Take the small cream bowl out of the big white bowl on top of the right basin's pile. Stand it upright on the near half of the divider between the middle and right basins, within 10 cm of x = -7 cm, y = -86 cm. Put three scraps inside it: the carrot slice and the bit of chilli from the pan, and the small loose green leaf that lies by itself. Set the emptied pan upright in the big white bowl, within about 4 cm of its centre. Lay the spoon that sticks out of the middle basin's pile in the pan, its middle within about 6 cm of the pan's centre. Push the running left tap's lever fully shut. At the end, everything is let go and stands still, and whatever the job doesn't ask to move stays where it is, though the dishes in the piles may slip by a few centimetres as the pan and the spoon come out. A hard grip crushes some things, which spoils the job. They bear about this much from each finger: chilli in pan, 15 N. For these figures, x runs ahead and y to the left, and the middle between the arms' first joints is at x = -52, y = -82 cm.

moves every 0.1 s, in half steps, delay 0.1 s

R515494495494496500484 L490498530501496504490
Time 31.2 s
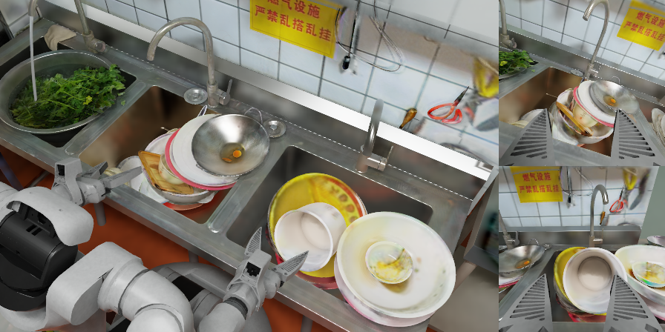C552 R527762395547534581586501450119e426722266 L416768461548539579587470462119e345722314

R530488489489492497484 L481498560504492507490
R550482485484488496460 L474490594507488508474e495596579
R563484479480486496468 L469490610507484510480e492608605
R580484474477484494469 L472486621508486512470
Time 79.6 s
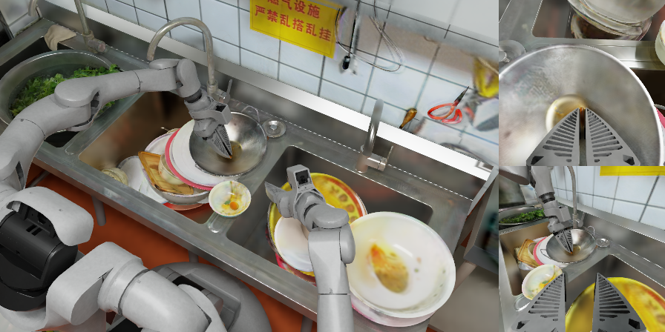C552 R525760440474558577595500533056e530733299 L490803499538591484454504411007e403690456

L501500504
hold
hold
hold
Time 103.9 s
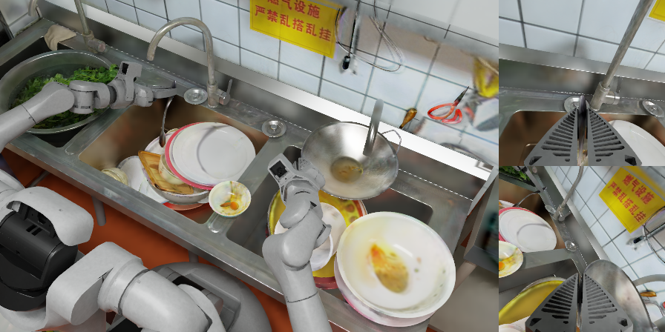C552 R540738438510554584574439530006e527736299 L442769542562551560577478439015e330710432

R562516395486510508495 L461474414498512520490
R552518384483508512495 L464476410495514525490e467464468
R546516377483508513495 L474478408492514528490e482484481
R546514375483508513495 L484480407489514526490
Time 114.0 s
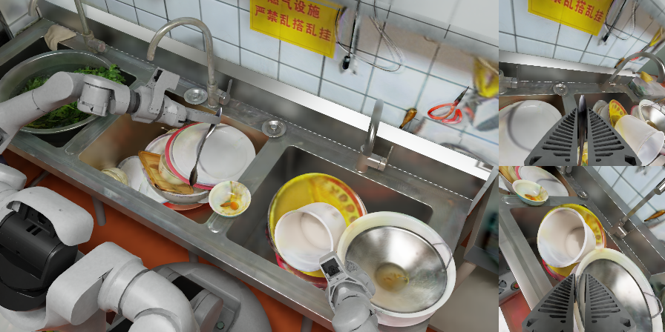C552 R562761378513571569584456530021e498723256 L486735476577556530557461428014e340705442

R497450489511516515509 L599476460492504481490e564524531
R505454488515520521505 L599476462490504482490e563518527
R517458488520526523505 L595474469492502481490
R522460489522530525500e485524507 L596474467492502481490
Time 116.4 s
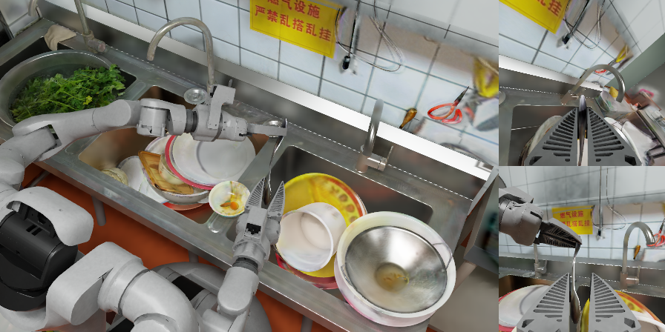C552 R520740426527510596596501472038e449747275 L529729459590538521541440432014e369714452

R496502537 Le498482507
R500500515 Le497484505
L500494506
R499504502
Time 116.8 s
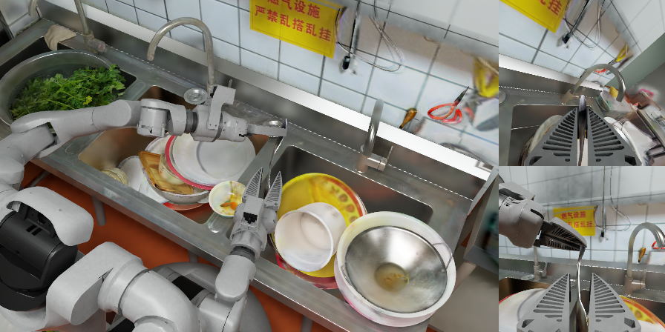C552 R519740433528508596596500472038e452752280 L529729459590538521541440432014e368712453

R499504502 L501506498
R499504502 L499506498
hold
hold
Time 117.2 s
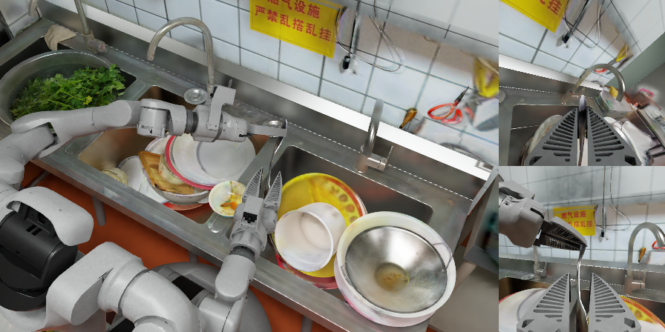C552 R519740434528508596596499472038e452752280 L529729458590539520541440432014e368712453

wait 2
R497502511
R496504522
R499502532
R502502533
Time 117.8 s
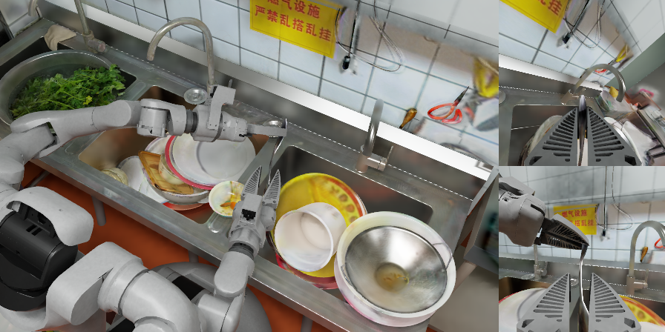C552 R518742436528509596596500472038e453753283 L529729458590538521541440432014e368712453

R501500525
R502498520
R504500520
R503500518
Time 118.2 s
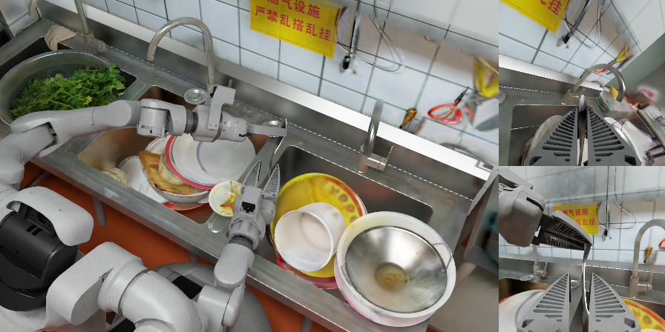C552 R518742441528509596596499472038e455756287 L529729458590538521541440432014e368712453

R505500515
R503498510
R502498508
R503500510
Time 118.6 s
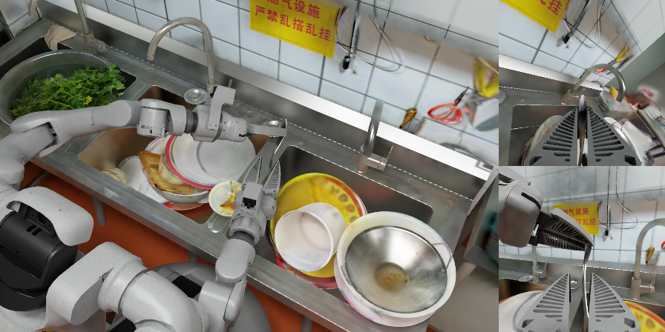C552 R519742444528509596596499472038e457758290 L529729458590538521541440432014e368712453

R505500511
R505500511
R502500508
R501500504502500499463
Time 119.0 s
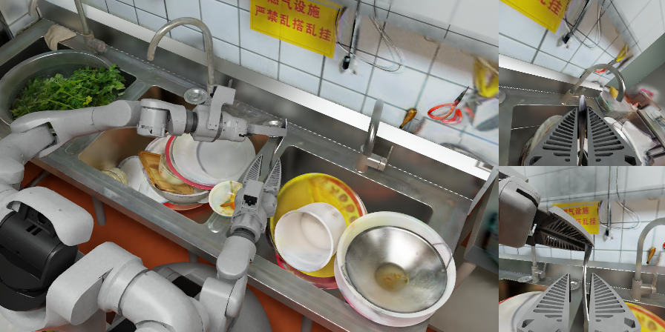C552 R519742446528509596596499472038e458759292 L529729458590538521541440432014e368712453

R500498500502500499463
R498496501501500502482
R496498499501500502491
R496498501501498502491
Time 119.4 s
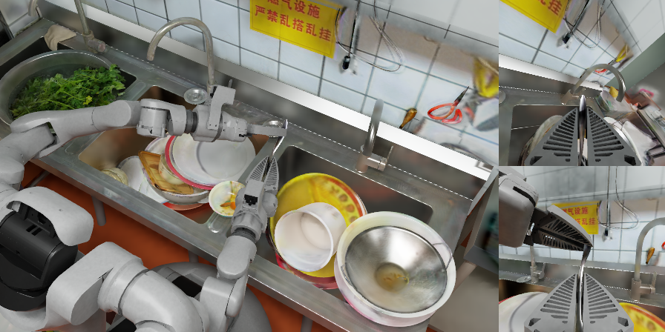C552 R520743446528509596596499472010e458759292 L529729458590538521541440432013e368712453

R496498501500498500491
R496498501
R496498501
R496498501
R496498501
hold
R496498501
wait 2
R496498501
R496498501
L500498500500500500534
R496498501 L500498500500500500534
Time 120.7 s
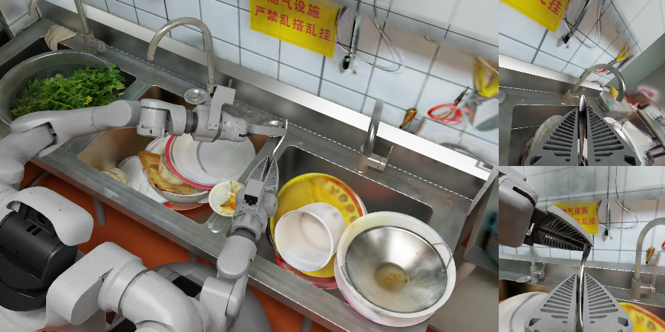C552 R520743446528509596596499472010e458759292 L529729458590538521541440432016e368712453

L500500500500500500527
L500500500500500500505
hold
hold
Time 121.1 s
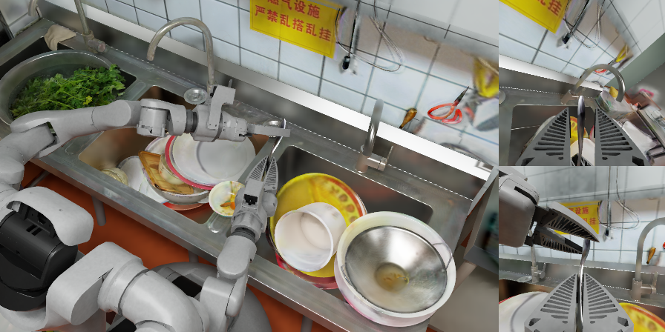C552 R519742446528509596596499472009e458759292 L529729458590538521541440432045e368711453

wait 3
L484494496
L469488493
L450488492501500502500
L438488494505498503500
R511498488 L424496498514496506500
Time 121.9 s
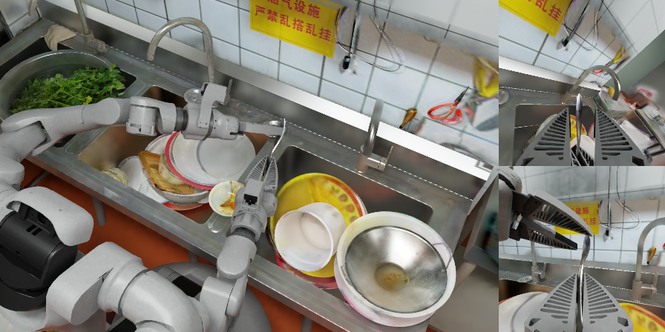C552 R519742446528509596596499472009e458759292 L522725457590538521541440431045e361709452

R520496477 L416504500521496506500e423462480
R535496458492504502492 L406510508532494509500e414456472
R544492447487506506492 L401512518541490511500
R544490447485508507492 L397520519543490512500
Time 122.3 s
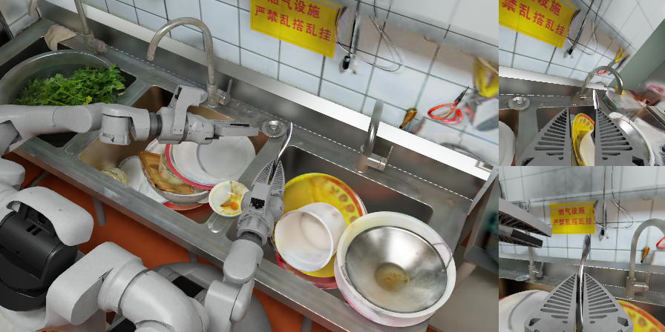C552 R523741442528510595596499472009e458759291 L508724457589537528544452424045e349704449

R542488452485508505492 L396524517543490512500
R540486454485508505492 L408526513539492511500
R541484456485508507492 L423524509532494509500
R536486466489506505492 L440520508523494508500e460456458
